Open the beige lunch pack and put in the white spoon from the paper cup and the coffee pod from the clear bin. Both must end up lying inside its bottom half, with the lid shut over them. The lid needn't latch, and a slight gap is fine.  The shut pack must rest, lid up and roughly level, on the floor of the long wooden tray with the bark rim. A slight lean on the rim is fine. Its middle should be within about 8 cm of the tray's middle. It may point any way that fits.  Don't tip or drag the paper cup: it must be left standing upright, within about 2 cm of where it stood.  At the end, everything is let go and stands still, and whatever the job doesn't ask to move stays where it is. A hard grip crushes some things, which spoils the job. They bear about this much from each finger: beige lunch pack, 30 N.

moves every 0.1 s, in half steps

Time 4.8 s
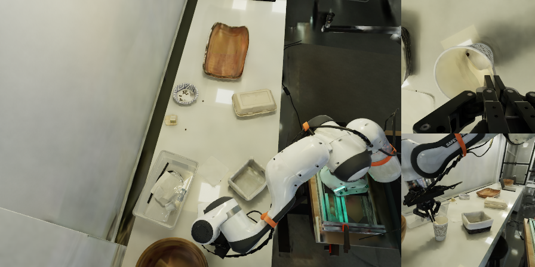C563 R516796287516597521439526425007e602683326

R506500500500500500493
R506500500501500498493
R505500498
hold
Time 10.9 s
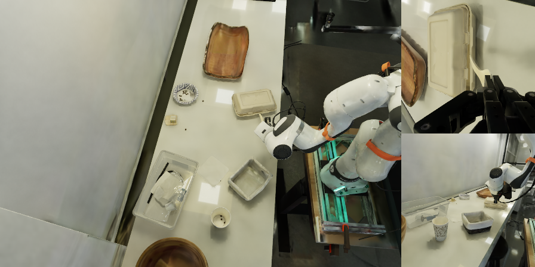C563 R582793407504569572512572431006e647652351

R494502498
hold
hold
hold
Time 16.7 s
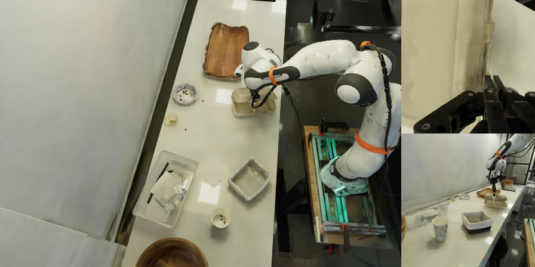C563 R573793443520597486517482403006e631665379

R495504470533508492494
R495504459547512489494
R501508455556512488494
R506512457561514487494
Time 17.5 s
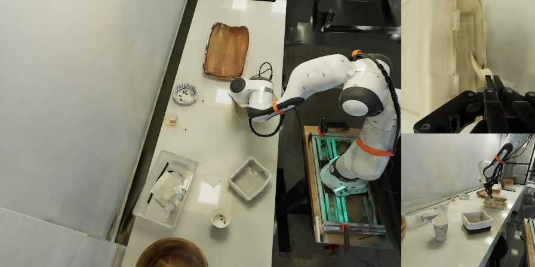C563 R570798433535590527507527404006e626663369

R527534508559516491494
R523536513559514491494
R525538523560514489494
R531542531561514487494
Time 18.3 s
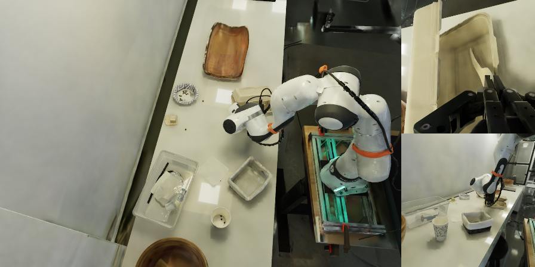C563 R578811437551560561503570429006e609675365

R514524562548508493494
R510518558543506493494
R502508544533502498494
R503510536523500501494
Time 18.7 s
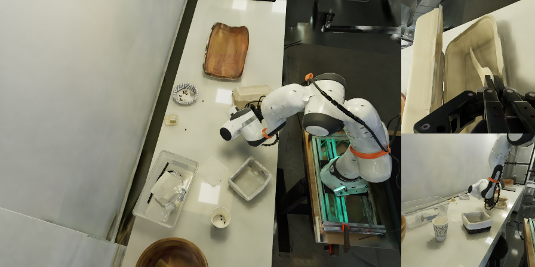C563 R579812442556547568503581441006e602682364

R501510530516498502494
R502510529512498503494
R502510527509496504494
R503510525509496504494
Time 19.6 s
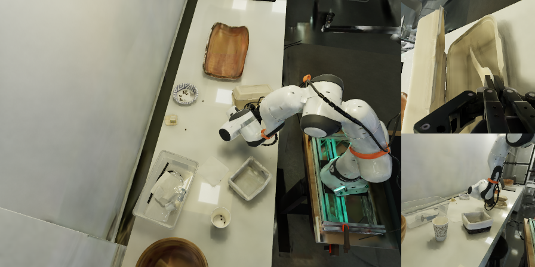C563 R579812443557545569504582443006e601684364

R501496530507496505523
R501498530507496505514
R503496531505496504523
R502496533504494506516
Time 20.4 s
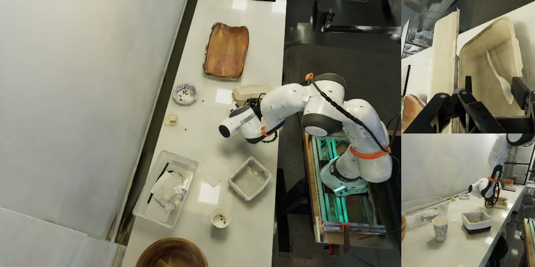C563 R580807447558542570503584446058e602683364

R504500534500492504523
R504502534500494506513
R506502535500494506523
R505502536500494506515
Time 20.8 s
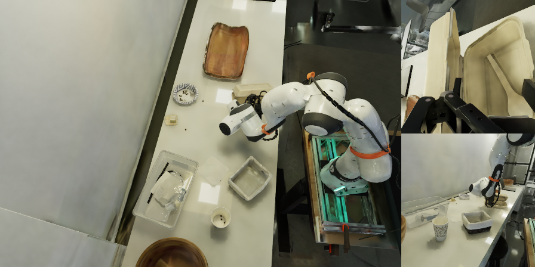C563 R581806449558542570504584446076e603682365

R505504530498494506512
R503508525498492506505
R501510520498492506500
R500510517500492506500
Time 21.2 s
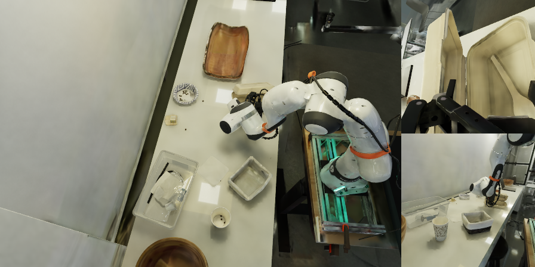C563 R581805451558542570504584446088e603682365

R500510517500494506500
R500510517500494506500
R500510517500494506500
R500510517500494506500
R493498495500494506491
R486486475500494506491
R472464440494492509481
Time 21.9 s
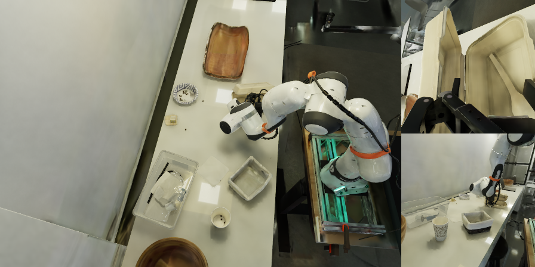C563 R580806450557543570504584445078e604681365

R461438407491492512489
R450416381477492519491
R447400367467490524500
R451392367459488529500
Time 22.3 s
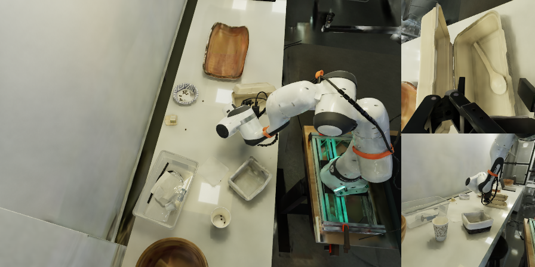C563 R569799435551555566499577437068e609674360

R454392370455486532500
R457400374453486533500
R458406372453486533500
R451424373455486532500
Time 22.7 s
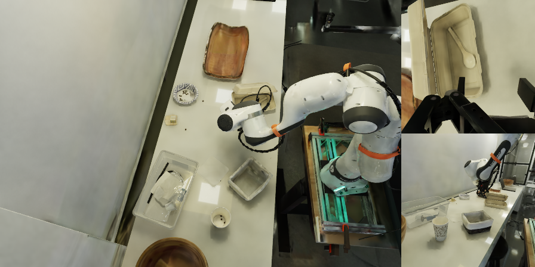C563 R559787416538576553492559420068e623662356

R444438375460486530500
R434462379466488525500
R424480382472490521500
R416496385476492518500
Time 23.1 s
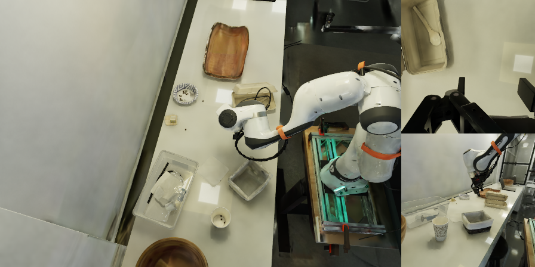C563 R547781397525589539490542410068e629658353

R406502390479492515500
R396506392482492514500
R389510394482492514500
R387514395482494514500
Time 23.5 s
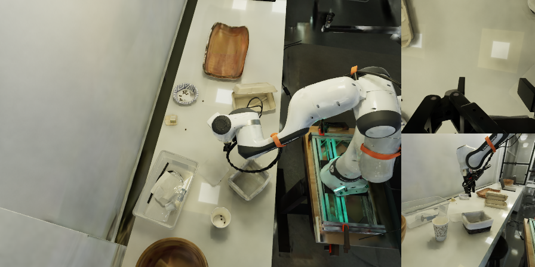C563 R533782380517594529491531405068e625660351

R385514394480494513500
R384512396482494514500
R384512396482494514500
R382512395482494514500
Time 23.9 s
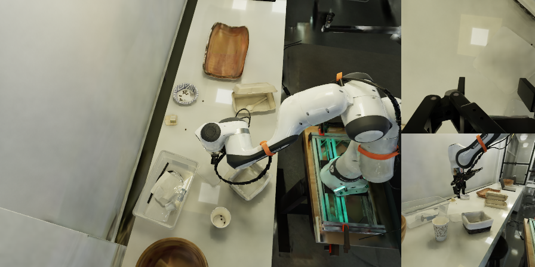C563 R517784363510598519491520402068e617665350

R383512394482494514500
R380512395482494514500
R380512395482494514500
R379512392482494514500
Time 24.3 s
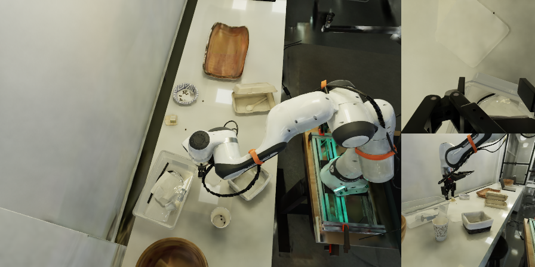C563 R501786346503600508493509401068e609672349

R379512392482494514500
R377512391482494514500
R375512391482494514500
R377512391482494514500
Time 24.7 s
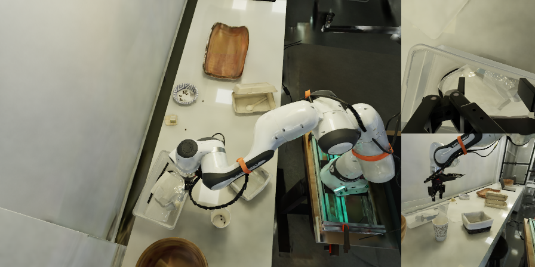C563 R486788330496600497495497400068e600682347

R377512391482494514500
R394512409487494512500
R410510424489494511500
R440506451493496506500
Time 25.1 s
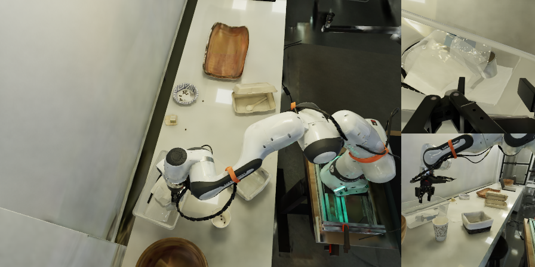C563 R472790317490599489497488401068e593693344

R465500473
R484494487
R492490493
R498488493
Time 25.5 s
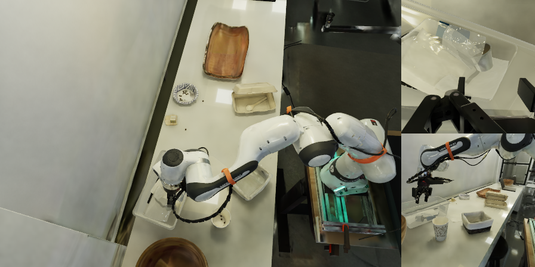C563 R468791315489599487497486401068e591698343

R501490492
R501492492
R502496494
hold
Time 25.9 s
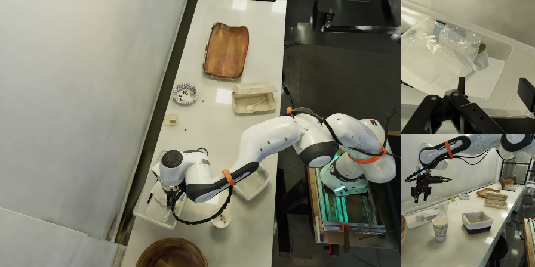C563 R468790313490599487499487401068e591698343

R500502506
R501502509
R499502508
R500502504
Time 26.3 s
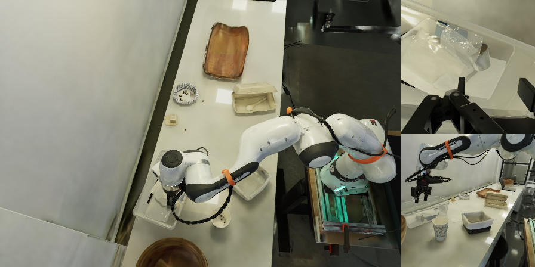C563 R468790314490599488498487401068e591698342

hold
hold
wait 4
R497518501497490501500
R495538502493478502500
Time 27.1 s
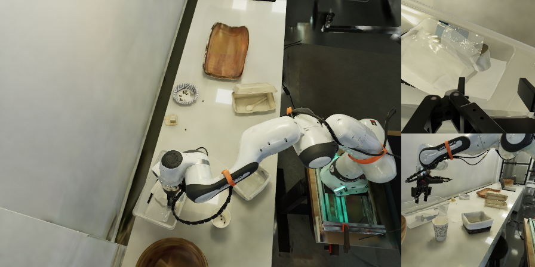C563 R469791314490599488501488401068e590699342

R491576496491472501500
R484608492488470502500
R477618482488480504500
R474618475488488504500
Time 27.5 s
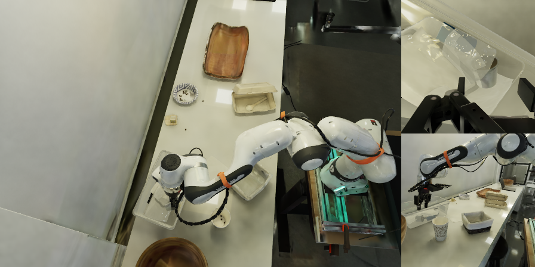C563 R469803315493599486514487402068e588705343

R472596474490496505500
R471574476491500505500
R473556476493500506500
R475546477493500506500
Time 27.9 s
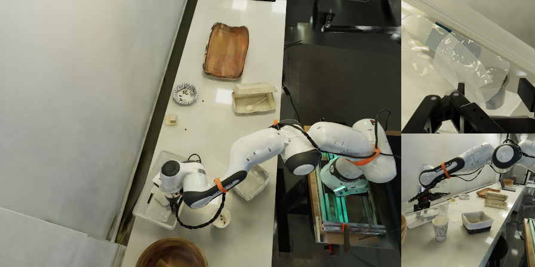C563 R468818312494598483516484403068e585717342

R477528482496500505500
R479514487496502505500
R481504493496502505460
R484498496496502505460
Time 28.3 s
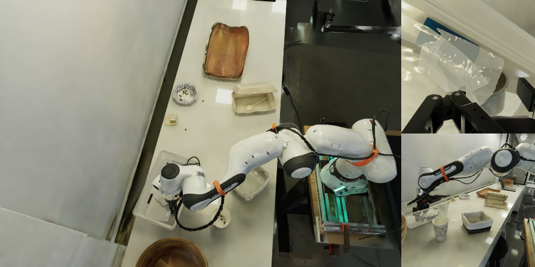C563 R467822311493598483516484403060e584721341

R486496497497502503460
R488498497497502503460
R491500496497502503460
R495502496497500501460
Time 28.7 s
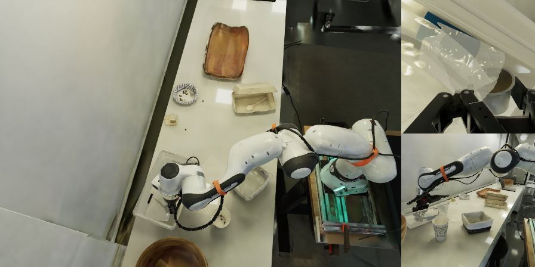C563 R466821310492598482516484403049e584722341

R497502497497500501460
hold
hold
hold
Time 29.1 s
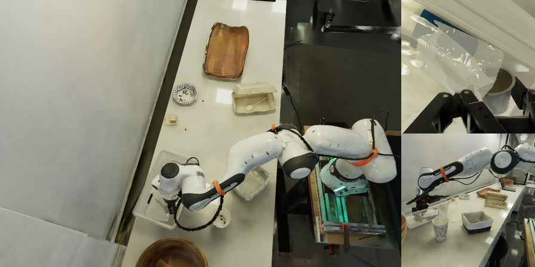C563 R465821310492598481516483403049e584723341

hold
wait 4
R504474506
R506448511
R512404520
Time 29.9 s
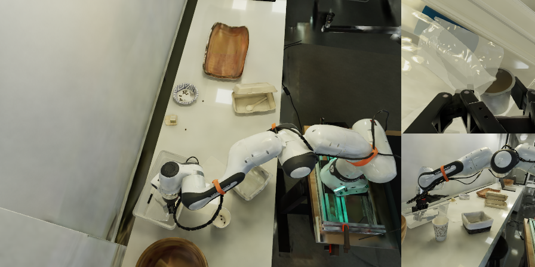C563 R464819310490598480516482403049e584721342

R519366527
R529338531
R540326529503498493490
R554330532504502491490
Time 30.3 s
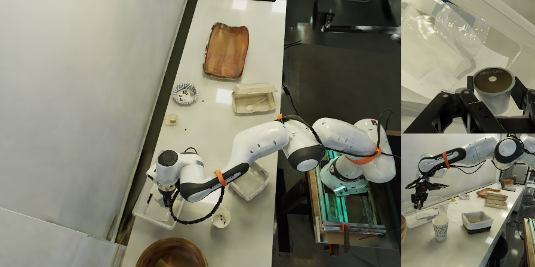C563 R462797314488597481516483403049e587709344

R562340533504506491490
R592388562506522491490
R618430587506538491490
R641470611507550492490
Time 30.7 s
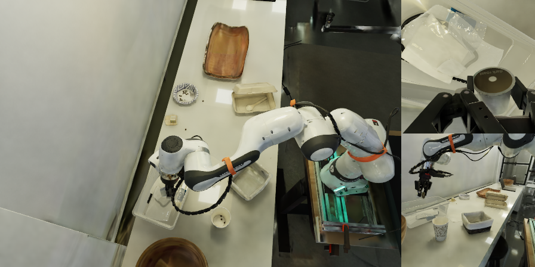C563 R466780319486598483512484402049e592695347

R654492627509556493490
R664500634510560495490
R667498633510562497490
R666494630509562499490
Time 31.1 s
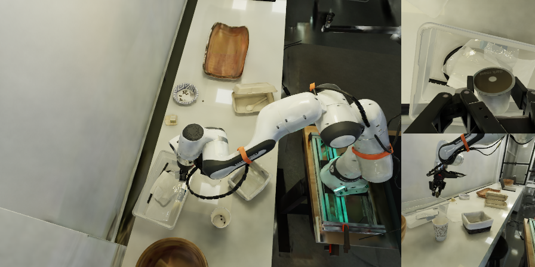C563 R483781340484598493484490402049e605676351

R665490627509562499490
R662486624508562501490
R658486623508562501490
R654486623510562502490
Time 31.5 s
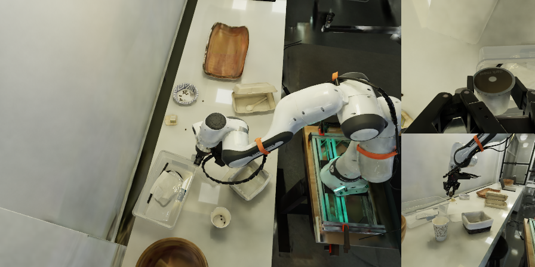C563 R499782356482598500462493408049e617666352

R651486624510562502490
R647488623511562504490
R644488621511562504490
R642488620509560506490
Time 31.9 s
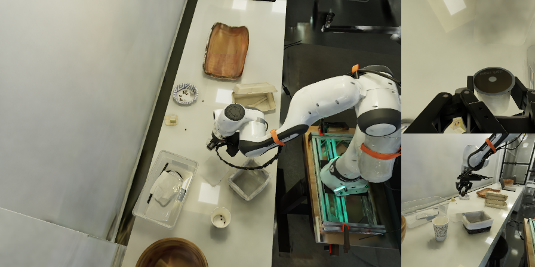C563 R518782377484598512436499423049e629658353

R639488617509560506490
R637488616509560506490
R637488616509560506490
R634488613508560507490
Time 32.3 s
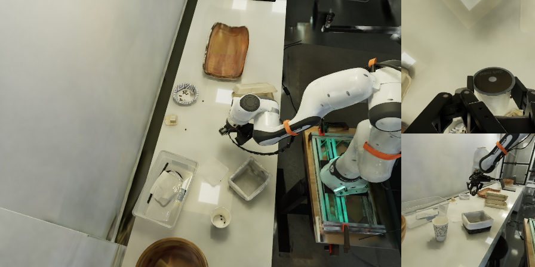C563 R535782396487597522418502443049e637655354

R634488613508560507490
R632488612510560508490
R630490612510560508490
R621504612512556509490
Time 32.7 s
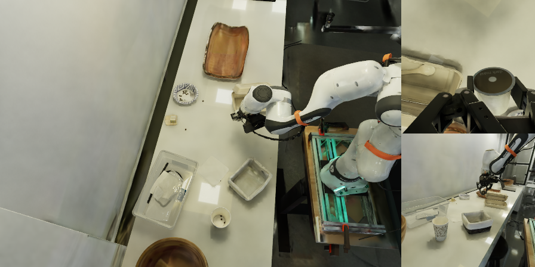C563 R552782414492595530406503467049e644653356

R612520613513552510490
R587552605518542509490
R566580599522530509490
R539592580519520507490
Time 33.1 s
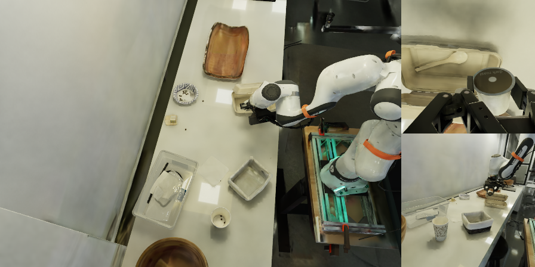C563 R565788430494591542402502482049e643654360

R522594565517516507490
R508564546510512506490
R498532533507510505490
R493508523505510504490
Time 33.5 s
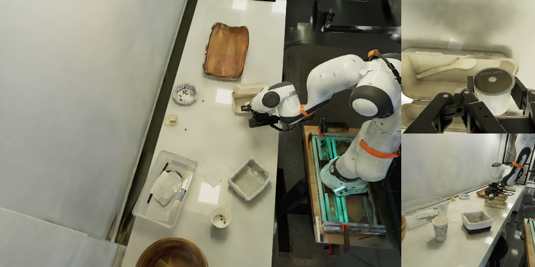C563 R567799435495589545401502485049e635658365

R495494517503508503490
R499492514502508505490
R502494512503508503490
R503496510501508503490
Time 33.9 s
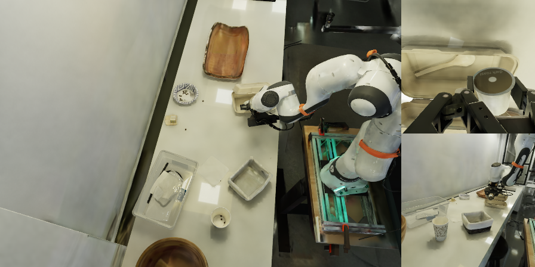C563 R566798437494588546401501487049e634658366

R502498505
hold
hold
hold
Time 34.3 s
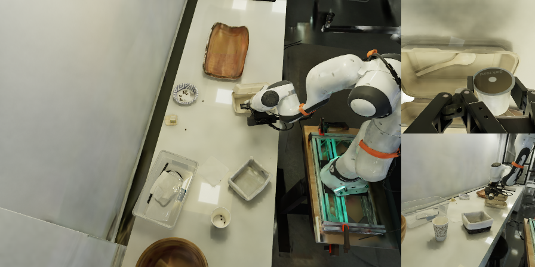C563 R566798437495588547401500488049e633659366

hold
R499514514
R495528530
R488548551
R481566565
R481574565
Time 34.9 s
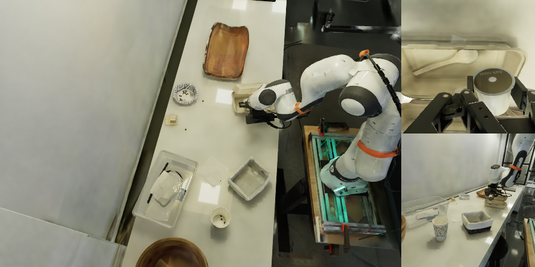C563 R566803443496588547401501489049e628662369

R483576560
R484574552
R485570544
R486564540
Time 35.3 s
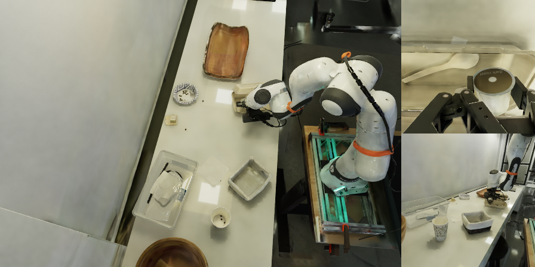C563 R564813450497588547401501490049e619670374

R490562537
R492544527
R493528519
R494514510499498502514
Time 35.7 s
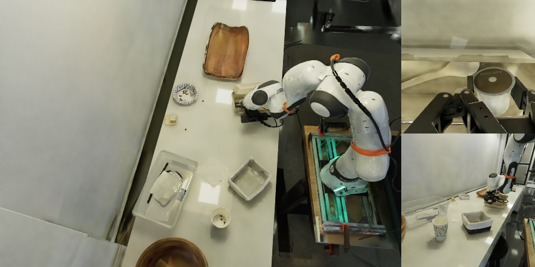C563 R563819453497588547401502490049e614675376

R495504507499498504513
R499500504499498504513
R499502502499498504507
hold
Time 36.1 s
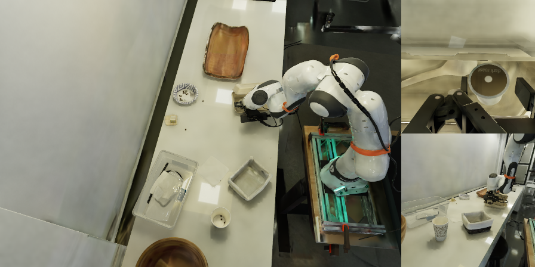C563 R563819454496588547401501489062e614676377

hold
hold
hold
hold
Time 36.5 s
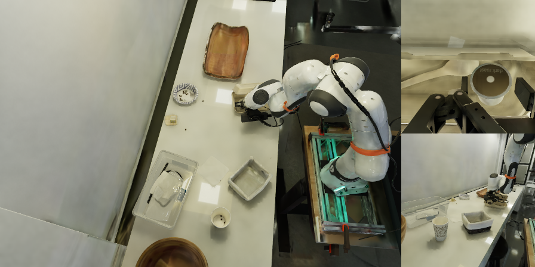C563 R563819454495588547401500489062e614676377

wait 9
R503478488
R504456478
R509434461
R518414443
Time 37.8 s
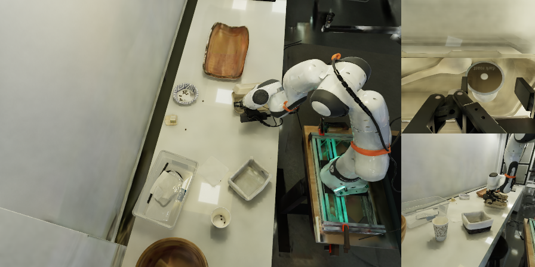C563 R561816452493588547401498489062e616674376

R539406412501496492500
R554404384503490488500
R560426392503470475495
R558450413507454466495
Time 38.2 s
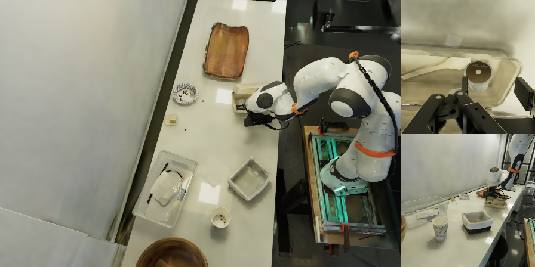C563 R563807442494588548401502484061e624665369

R554472446507442460492
R545490468509436456500
R537498482509434454492
R531502486510432452500
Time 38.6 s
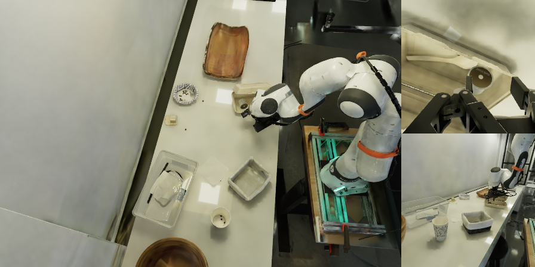C563 R568805437495586550415523453050e628662367

R529502488512432453492
R526504489512432453500
R525506491512432453492
R523508490512432453500
